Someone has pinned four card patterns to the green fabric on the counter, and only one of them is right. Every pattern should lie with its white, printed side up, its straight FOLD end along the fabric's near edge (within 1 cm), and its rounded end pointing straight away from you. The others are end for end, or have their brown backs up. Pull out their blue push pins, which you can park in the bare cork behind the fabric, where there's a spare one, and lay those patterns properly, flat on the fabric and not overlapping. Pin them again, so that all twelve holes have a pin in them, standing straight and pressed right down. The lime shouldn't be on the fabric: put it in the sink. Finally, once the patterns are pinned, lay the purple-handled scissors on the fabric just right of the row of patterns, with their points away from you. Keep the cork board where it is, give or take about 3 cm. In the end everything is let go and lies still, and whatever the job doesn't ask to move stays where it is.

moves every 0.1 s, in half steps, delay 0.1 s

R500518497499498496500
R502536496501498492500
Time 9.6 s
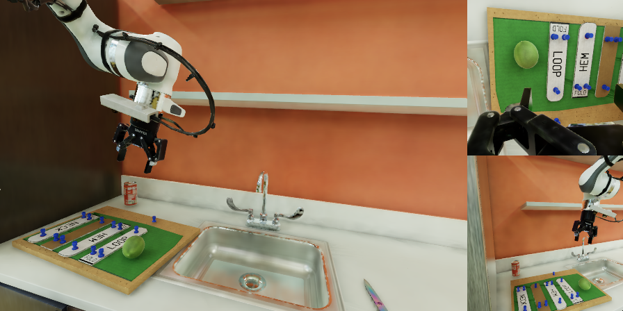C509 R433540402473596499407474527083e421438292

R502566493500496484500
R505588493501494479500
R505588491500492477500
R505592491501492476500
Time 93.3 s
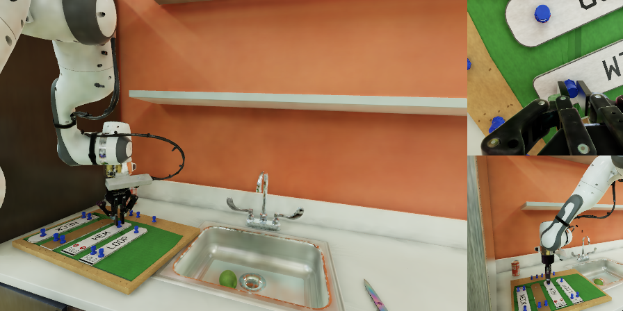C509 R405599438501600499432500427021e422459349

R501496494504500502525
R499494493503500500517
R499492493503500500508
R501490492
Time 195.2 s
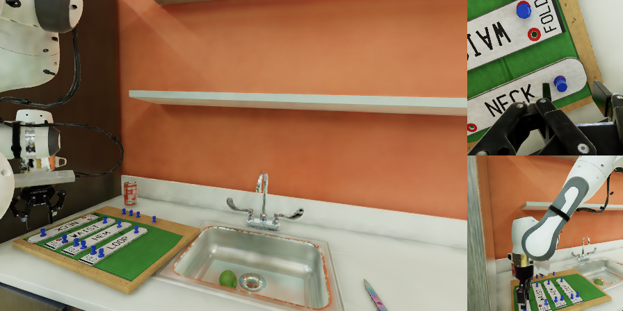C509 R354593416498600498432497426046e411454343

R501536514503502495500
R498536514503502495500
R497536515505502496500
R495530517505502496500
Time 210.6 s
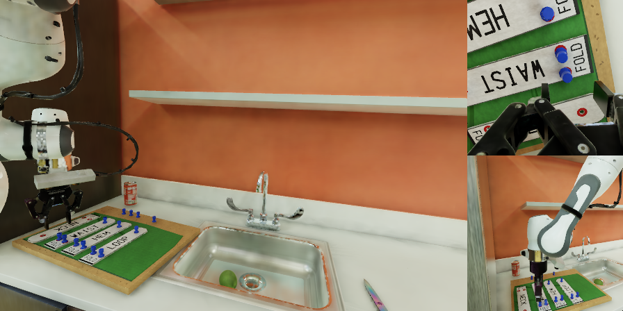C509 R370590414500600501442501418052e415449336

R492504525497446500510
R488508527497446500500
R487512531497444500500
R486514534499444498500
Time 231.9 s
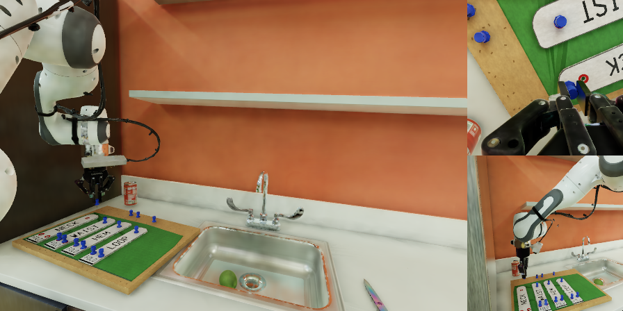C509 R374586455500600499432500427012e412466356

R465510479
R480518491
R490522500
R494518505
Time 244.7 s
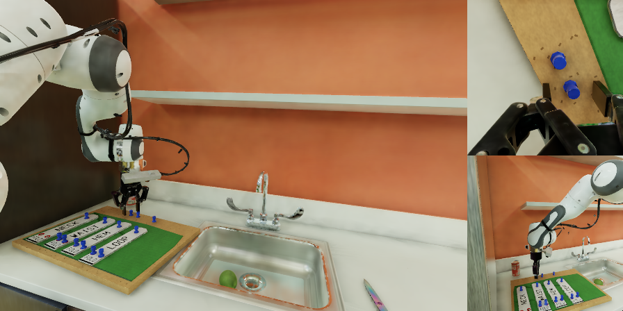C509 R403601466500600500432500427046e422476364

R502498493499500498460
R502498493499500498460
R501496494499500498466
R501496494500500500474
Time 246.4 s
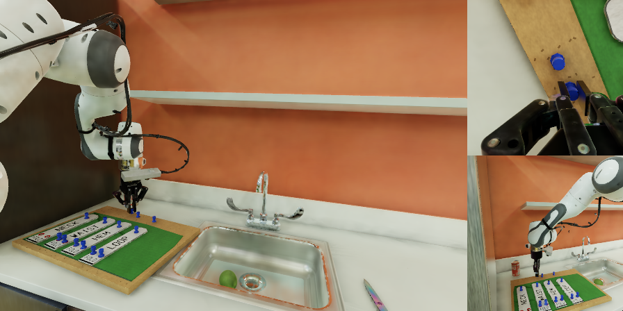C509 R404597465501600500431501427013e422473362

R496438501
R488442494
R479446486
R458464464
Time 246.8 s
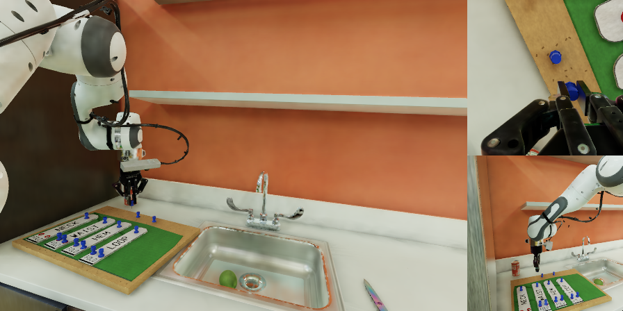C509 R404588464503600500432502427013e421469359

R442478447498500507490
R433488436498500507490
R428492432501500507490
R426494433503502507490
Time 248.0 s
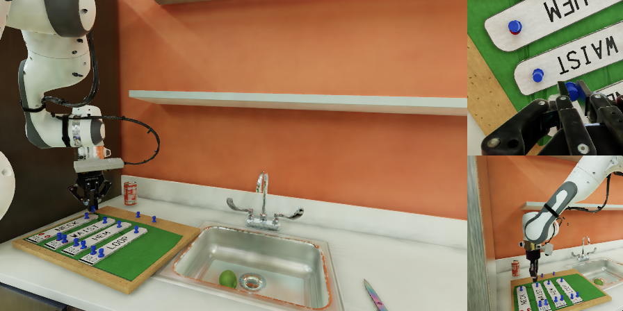C509 R381586437504600498432501427013e414456346

R429492449506502508490
R441492465506502508490
R439490462506502508490
R435490460505502509490
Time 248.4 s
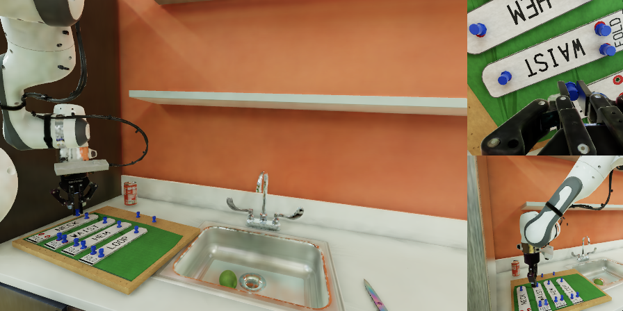C509 R373587428504600498432501427013e411453341

R427490451505502509490
R440490466505502509490
R439492469506502508490
R443494474507502509490
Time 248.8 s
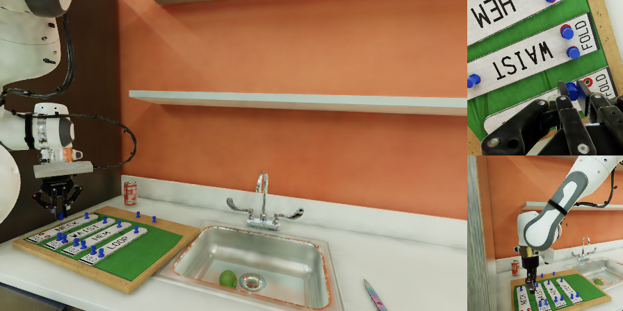C509 R366587420504600498432501427013e410451338

R444496475505502509490
R455508485505500509490
R465516497505500509490
R472520510505502509490
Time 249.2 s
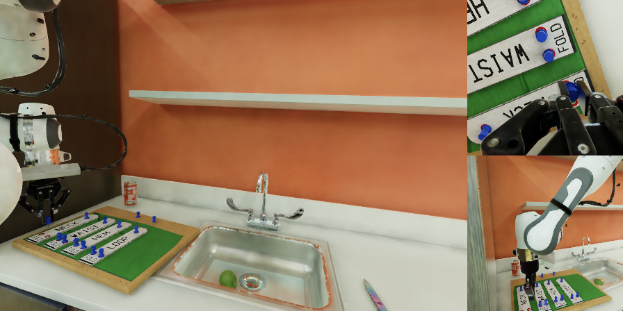C509 R361588414503600498432501427013e408450336

R478516517505502509490
R477518523506502508490
R477520526505500506490
R478524527505500506490
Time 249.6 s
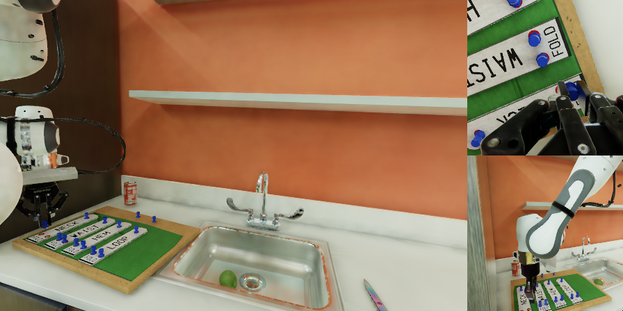C509 R361590412503600499431501427013e408450336

R480522529505500506490
R481522531505500506490
R482522532505498506490
R482518532507498505490
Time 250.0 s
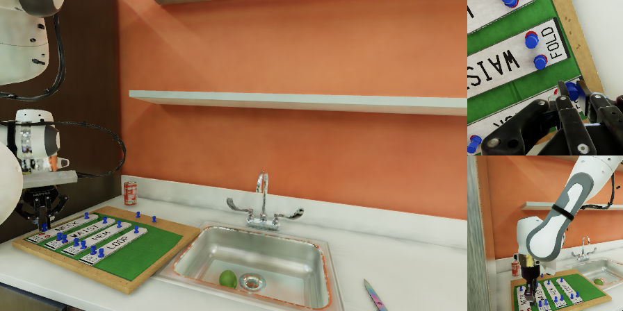C509 R361592412502600498431500428013e407451337

R482514532507498505490
R481510531507498505490
R481506531507500505490
R481504531507500505490
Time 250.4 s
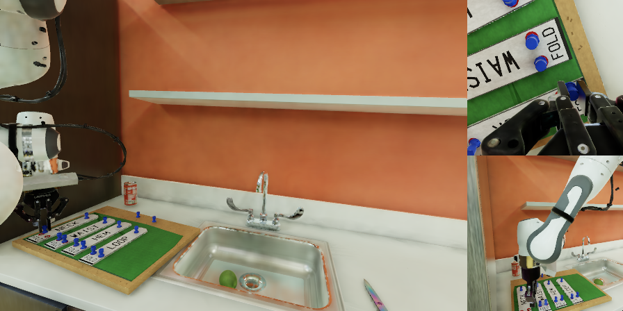C509 R361594412502600498431500427013e407451338

R481504531507500505490
R483506527
R489506522
R491504515
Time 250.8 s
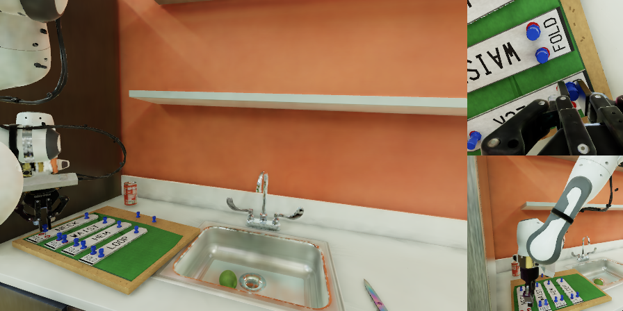C509 R359594414500600501431501427013e407452339

R496502508
R498500504
hold
hold
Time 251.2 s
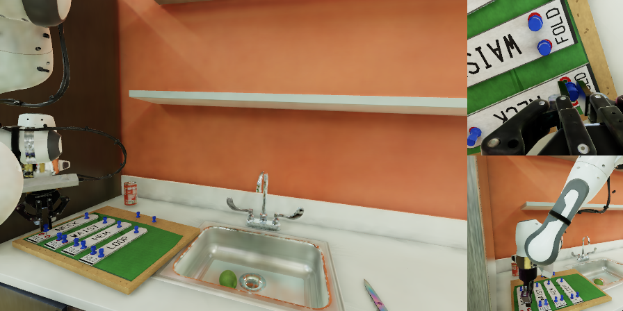C509 R358595416500600501431501427013e407453341

R502496496
R502498496
R502498496
R503498498
R503498498
R503498498
R503498498
R503498500
R502498503
R502500503
R500500503
hold
hold
R498502501
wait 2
R498504501
R500504503
R500504503
R500506503
R498506501
R498506501
R498506501
R498504501
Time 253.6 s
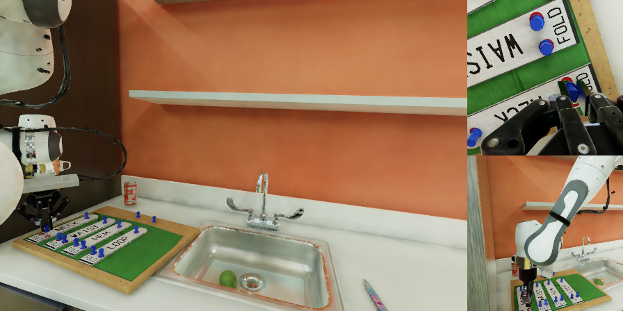C509 R358595416500600501431501427013e407454341

hold
R500502500
hold
R500502500
hold
R500504500
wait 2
R498504501
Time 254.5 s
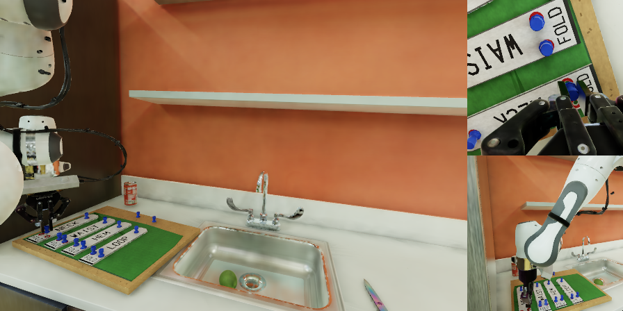C509 R358596416500600501431501427013e407454342

hold
hold
R498504501
hold
hold
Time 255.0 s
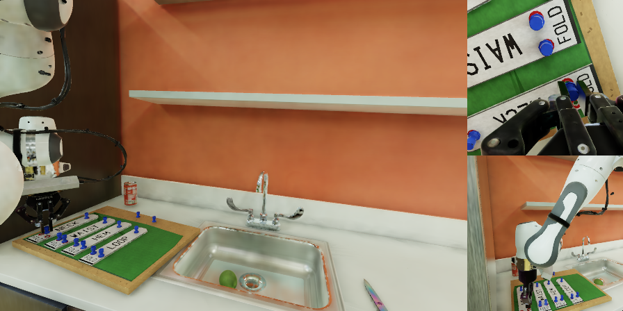C509 R358597417500600501431501427013e407454342

hold
R500502500
hold
R500502500
R500502500
R500506500
R500510500
R500516500
R500520500
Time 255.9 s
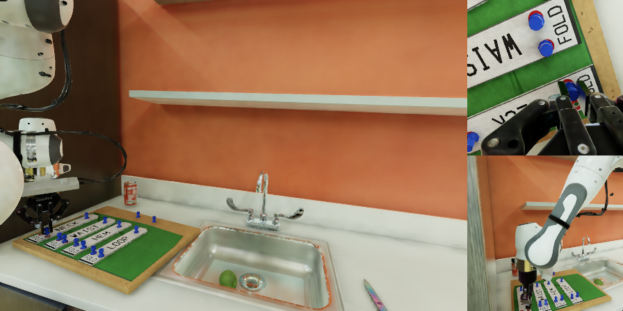C509 R358598416500600501431501427012e406455343

R501522502
R501516502
R501512502
R501508502
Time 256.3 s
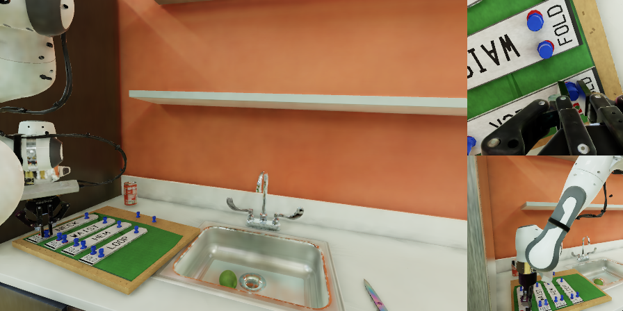C509 R358600416500600501431501427012e406456344

R501508502
R501508502
R501508502
R501508502
R501508502
R501508502
R501508502
R501508502
R501508502
R501508502
R502502499
R502496496
R502496496497498500533
R502496496497498500533
R502496496497498500532
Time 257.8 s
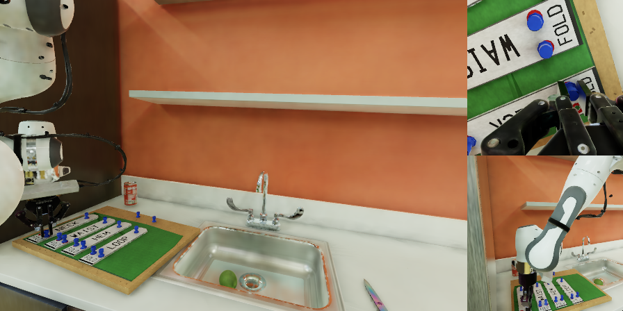C509 R358600416500600501431501427017e406456344

R500494497498498501524
R502490499500498500516
R502488499500498500508
R500490497
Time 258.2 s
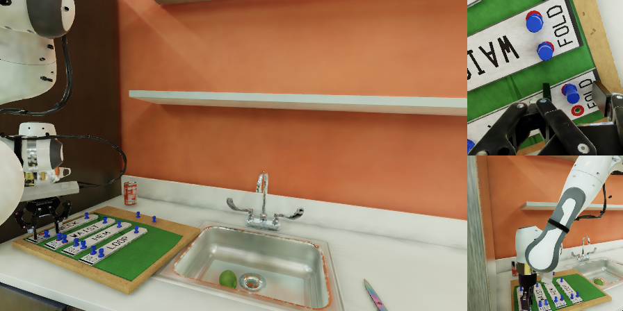C509 R358600416500600501431501427046e406456344

R502490496
R503490495
R502492493
R502492493
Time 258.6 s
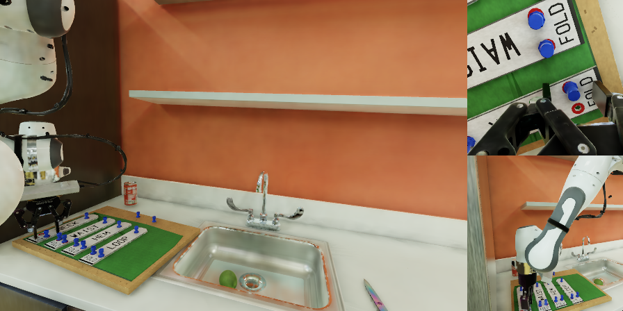C509 R358600417500600501432501427046e406456344

R504496492
R503498490
R503478490
R502458493
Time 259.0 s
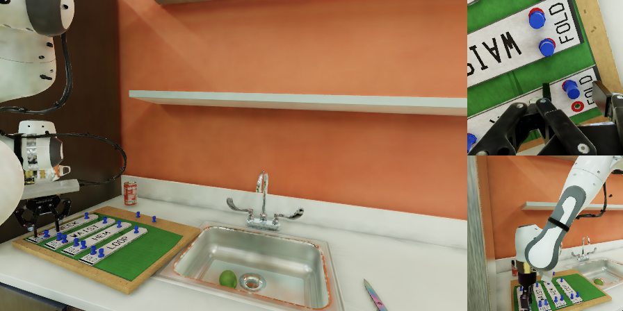C509 R358599417500600501432501427046e406455343

R523448513
R543444532
R550454537
R559474548
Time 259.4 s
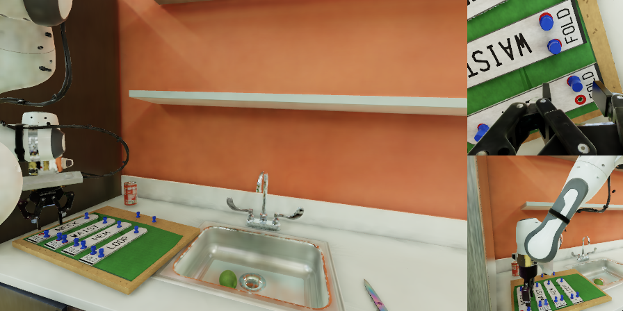C509 R362592419501600501432501426046e408453340

R558488556
R560500565
R544504555
R545510559
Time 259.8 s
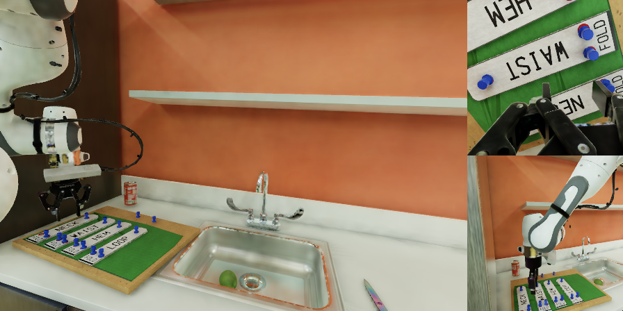C509 R373588426501600502432502426046e412452340

R547514565
R556516573
R543518563
R546518568497502502500
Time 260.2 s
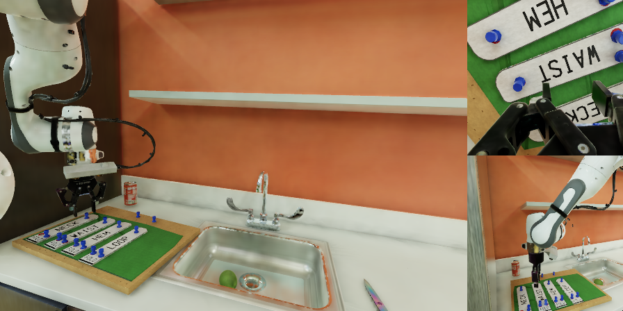C509 R381588432501600502432502426046e415453342

R548518569
R556518576
R542518566
R546520568
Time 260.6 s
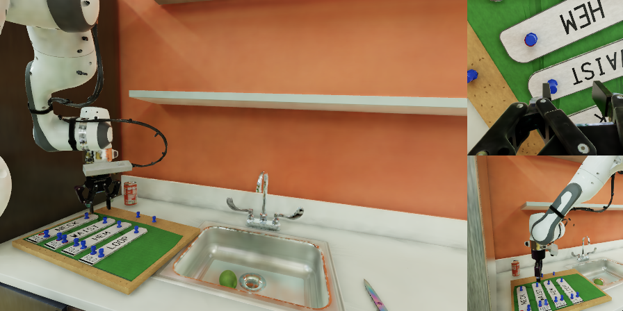C509 R391588441501600501432502427046e418456346

R549520571
R557518578
R546518568
R551520570497502502500
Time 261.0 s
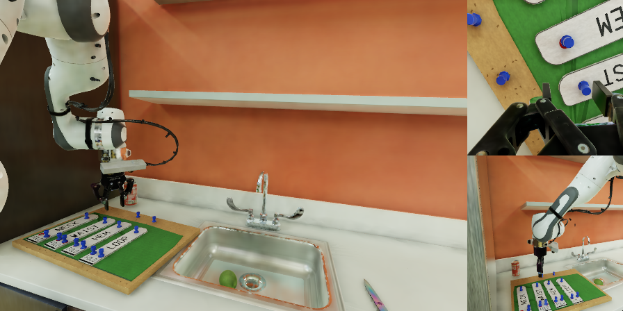C509 R400587448501600501432502427046e420459349

R552522571
R556522576
R540522563
R533534558
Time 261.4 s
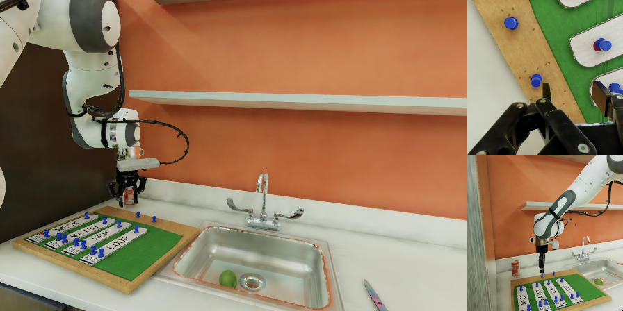C509 R408587456501600500432501427046e423462353

R524542550
R517542540
R508548532
R502550524
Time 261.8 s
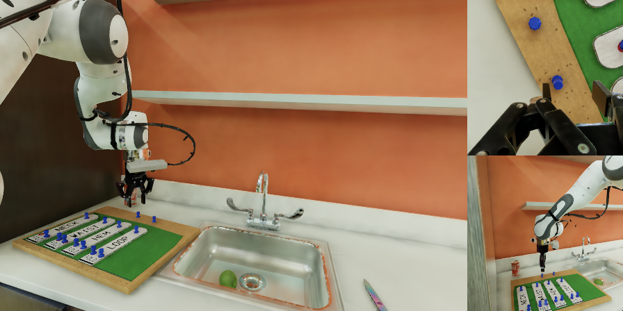C509 R411590459501600500432501427046e425466356

R498550520
R498546520
R499544521
R497542522
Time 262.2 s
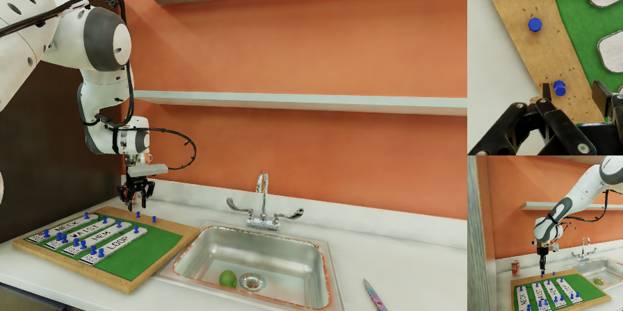C509 R412594459500600498432499427046e425468358

R499538524
R499538524
R500538526
R500534526
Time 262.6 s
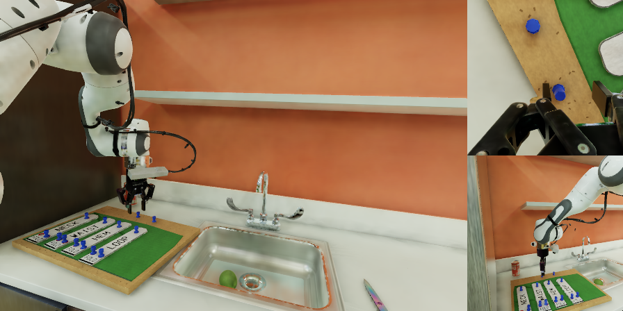C509 R411596458500600497432498427046e425469359

R498532527
R498528527
R500526528
R500524528
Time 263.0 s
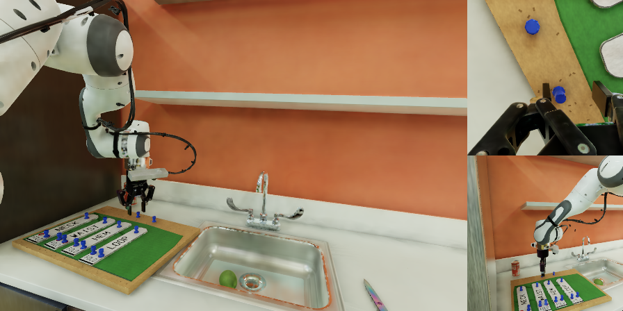C509 R411597458500600497432498427046e425470360

R498524527
R499522521
R497518515
R497510510
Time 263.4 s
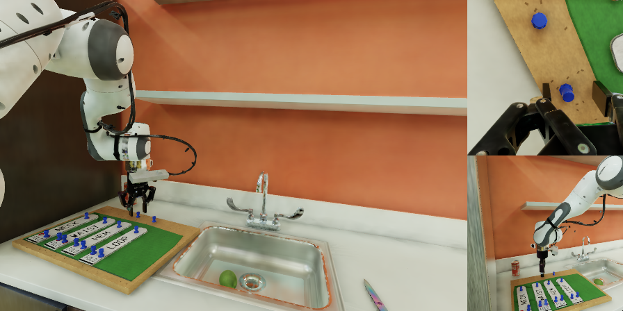C509 R412600461500600499432499427046e425472361

R498500504
R500494500
R502494499
R502494496
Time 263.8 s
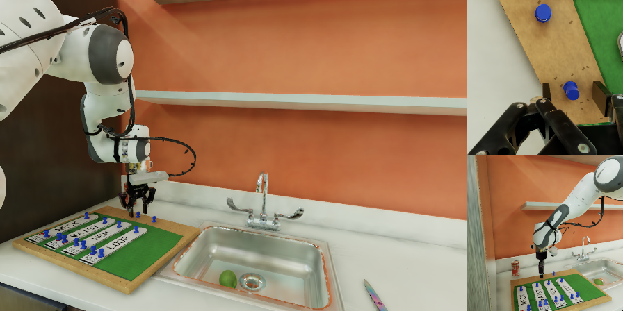C509 R411601463500600500432500427046e424473362

R501496494
R499496493
R499496493
R499496493
R499496493
R499496493
R499496493497500500460
R499496493497500500460
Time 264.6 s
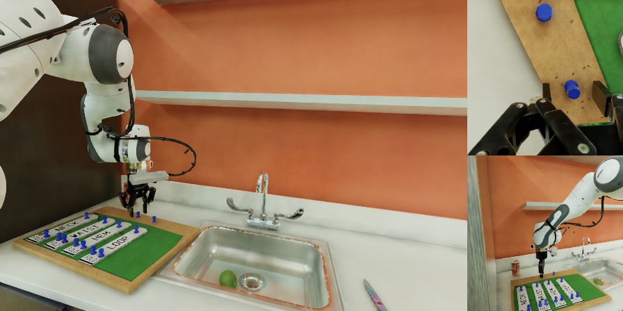C509 R411600463500600500432500427044e424473362

R501498492497500500460
R501498492497500500466
R501498492497500500474
R501498494499500498483
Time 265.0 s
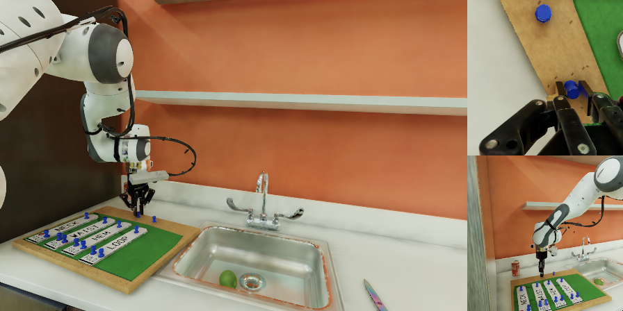C509 R411600462500600500432500427012e424473362

R500500497499500498487
R500500497499500498487
R500500497499500498487
R500500497
R500502497
R500502497
R500502497
R500488497
R500474497
R500458497
R499446496
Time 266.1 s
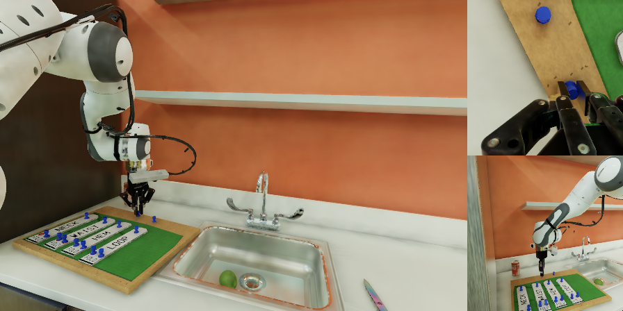C509 R412599462501600500432500427012e424472361

R498440497
R496440501
R487444500
R482450497
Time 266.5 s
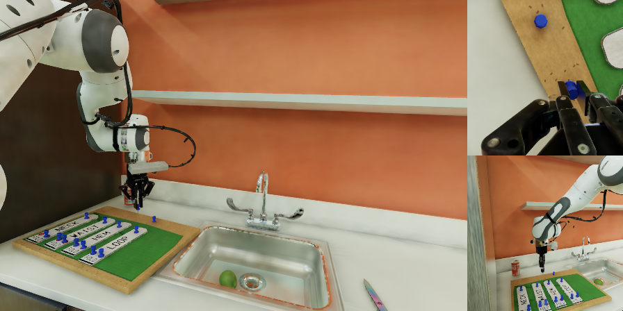C509 R412591461502600498432500427012e423468358

R458466480504500505490
R437480466504502505490
R429490459504502505490
R421496456505504503490
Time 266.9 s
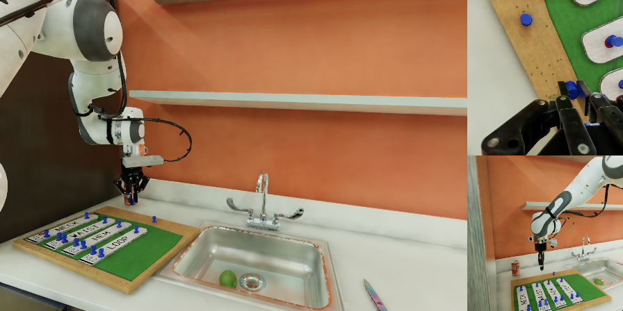C509 R407586457502600497433499426012e422464355

R419496457508504504490
R419496460509504505490
R418496461512504506490
R418496461512504506490
